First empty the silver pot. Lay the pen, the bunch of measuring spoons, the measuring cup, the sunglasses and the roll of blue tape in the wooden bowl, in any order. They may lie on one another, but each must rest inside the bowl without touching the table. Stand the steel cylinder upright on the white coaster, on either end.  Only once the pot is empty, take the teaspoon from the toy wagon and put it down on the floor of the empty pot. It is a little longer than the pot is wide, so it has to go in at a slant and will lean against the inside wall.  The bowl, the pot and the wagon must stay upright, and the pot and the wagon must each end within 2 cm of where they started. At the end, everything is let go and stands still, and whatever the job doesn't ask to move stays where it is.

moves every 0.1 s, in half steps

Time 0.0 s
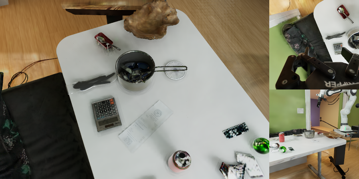C562 R436587415472593477596527492088e471524550

R513516490501508495460
R528534481502516487460
R545554469502524480460
R557564459503530477460
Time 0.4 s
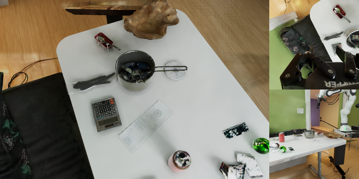C562 R440592414476595480597522485060e471523547

R555560456501530478460
R557560451501530478469
R557560448502532476479
R554556450500530477490
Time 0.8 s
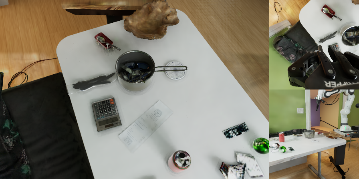C562 R448602409484597485595511472023e470522539

R556558449500532477500
R557560448500534477500
R555556452501532478500
R558558450503532477500
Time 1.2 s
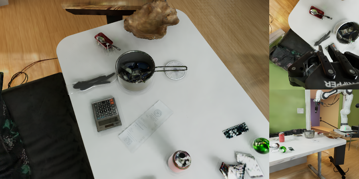C562 R456611404493599488591501458024e469522530

R560560448502534476500
R557558451500532477500
R556560449500532477500
R558562450502534476500
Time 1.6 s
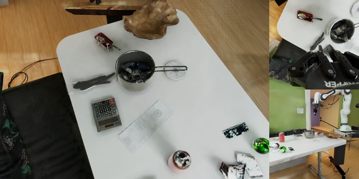C562 R463619399502599489584493447024e469522522

R555556452503532477500
R558560450503534477500
R560562448502534476500
R557558451501532478500
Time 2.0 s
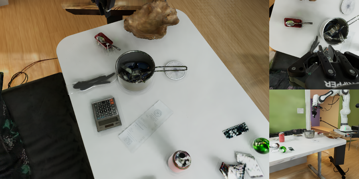C562 R470629393512599490574485434024e468524513

R558560450503532477500
R560562448502534476500
R557558451503532477500
R557560451503534477500
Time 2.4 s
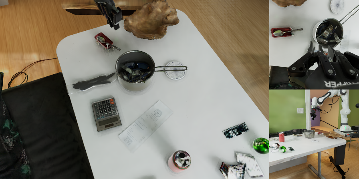C562 R479639387523597489559478423024e468526503

R558562450502536476500
R557558451501534478500
R558560452503534477500
R560562448502534476500
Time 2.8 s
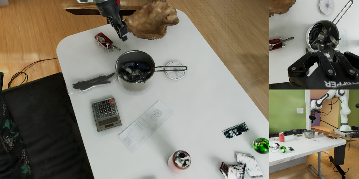C562 R487648382532594486544473414024e468530495

R557558451503532477500
R557562451503534477500
R558564450502534476500
R555560452503534477500
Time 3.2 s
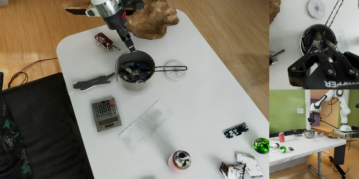C562 R495658376540590482527470409024e468535487

R546558457503526482500
R538550462502520487500
R531542466501516490500
R525534471500514493500
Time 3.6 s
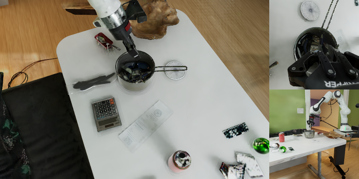C562 R501666373544588480518470406024e468540480

R523526475500512493500
R517520478499510494500
R515516482500508496500
R513514483499506498500
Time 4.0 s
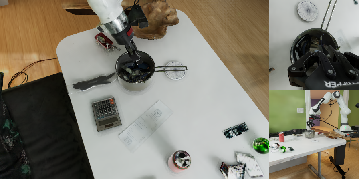C562 R503669371545587479515470406024e468542477

R511514484
R512516486
R511514487
R510510489
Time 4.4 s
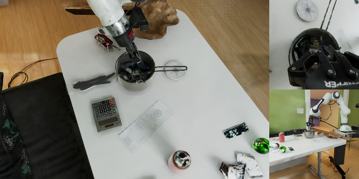C562 R504671370545587479514470406024e468544475

R507504489
R506500490
R505498493
R505498493
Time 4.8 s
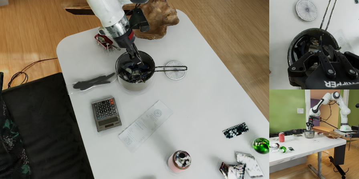C562 R504672370545587479514470406024e468544475

R504500495
R504500495
hold
hold
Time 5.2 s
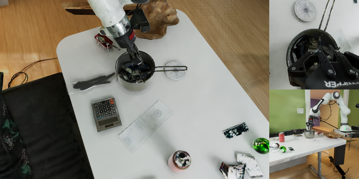C562 R504672369545586478513469406024e468545474

hold
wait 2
R507518500
R515534498500496500500
R522552494
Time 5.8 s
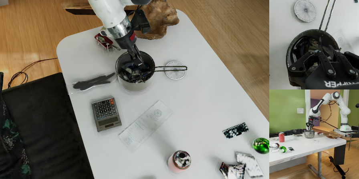C562 R506674369545586478512470405024e468546473

R524562490
R521562488
R518556487
R515544486
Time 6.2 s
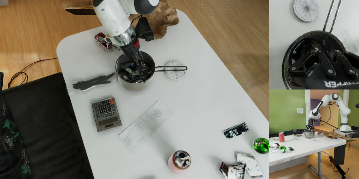C562 R509683368545587479512471405024e469551469

R512536486497494499500
R514528487497494499500
R512522488496494500500
R507514491496494500500
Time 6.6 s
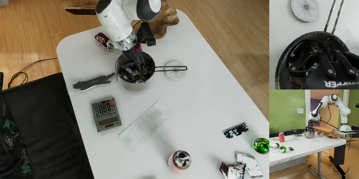C562 R511687367545587479512471405024e470554466

R503508494496494500500
R501504497496494500500
R499500498496494500500
R499500498496494500500
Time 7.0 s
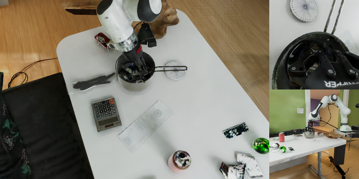C562 R512688366546586479512471405024e470555465

R497500499496494500500
R497500499497496499477
R498502501500496500477
R498502501500498500481
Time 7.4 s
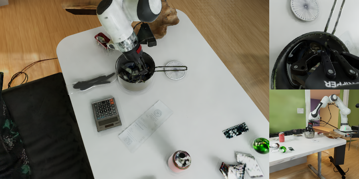C562 R512688366546586478514469406010e470555465

R498500501500500500490
R498500501500500500491
R498500501500500500491
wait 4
R497490506502500492491
R495480512506500483491
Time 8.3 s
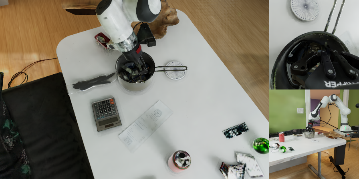C562 R511687366547586478513469406010e468555465

R495468515510500473491
R494456517513498467491
R505448516512498470491
R515442514508498474491
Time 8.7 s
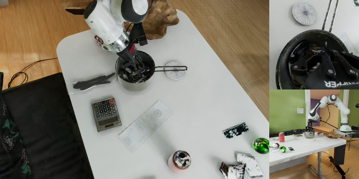C562 R510684367558579482508472404010e463555466

R532434516505498485491
R543428519504498491491
R544410523504498495491
R535396528
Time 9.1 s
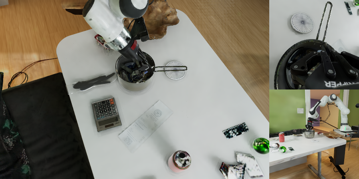C562 R514678366562576482508470405010e462553467

R521380536506500499491
R513370541507502500491
R506390545508502502491
R502412547511502503491
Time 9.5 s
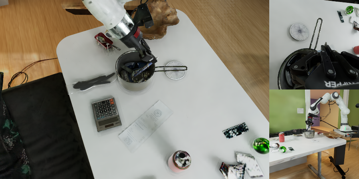C562 R517662366563575481508469405010e464545474

R500448547511502503491
R495476542511500503491
R493492536511500503491
R493496532511500503491
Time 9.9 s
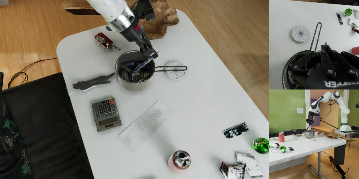C562 R518656368563575481508469405010e464542478

R494494529511502503491
R495492526509502504491
R495490524506500503491
R498490517
